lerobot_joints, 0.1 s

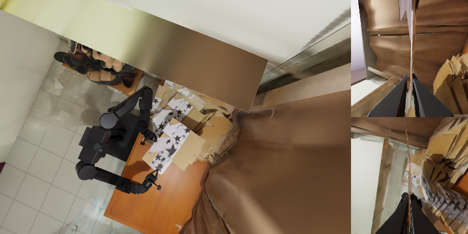R joints -46 14 18 -99 -113 -36 54, 499 -10 343, 23 97 2, 23 -4 -97, 3. L joints 62 -61 -98 126 -55 28 -67, 397 191 300, 88 -21 42, 41 -8 -91, 11. Camera 500 344 1629, -3 7 -100, 92 39 0
{"right_j1.pos": -46.4, "right_j2.pos": 13.6, "right_j3.pos": 17.7, "right_j4.pos": -99.2, "right_j5.pos": -113.2, "right_j6.pos": -36.5, "right_j7.pos": 54.2, "right_grip.pos": 3, "left_j1.pos": 62.3, "left_j2.pos": -60.7, "left_j3.pos": -97.8, "left_j4.pos": 125.6, "left_j5.pos": -55.2, "left_j6.pos": 27.8, "left_j7.pos": -66.7, "left_grip.pos": 11}

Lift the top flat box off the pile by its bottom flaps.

{"right_j1.pos": -46.7, "right_j2.pos": 13.5, "right_j3.pos": 18.0, "right_j4.pos": -99.3, "right_j5.pos": -113.1, "right_j6.pos": -36.6, "right_j7.pos": 54.2, "right_grip.pos": 0, "left_j1.pos": 62.4, "left_j2.pos": -60.8, "left_j3.pos": -97.9, "left_j4.pos": 125.8, "left_j5.pos": -54.5, "left_j6.pos": 27.7, "left_j7.pos": -66.7, "left_grip.pos": 17}
